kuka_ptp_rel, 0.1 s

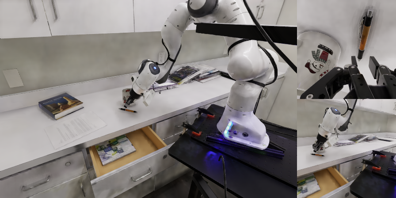R joints -17 39 26 -117 -133 165 106, 608 149 50, 58 7 -81, -31 94 -14, 28. Camera -49 747 555, 55 -69 -47, -78 -62 0

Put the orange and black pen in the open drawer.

PTP_REL {A1 -0.03, A2 0.38, A3 0.08, A4 0.24, A5 -0.09, A6 -0.30, A7 -0.03}
GRIP(27.9)
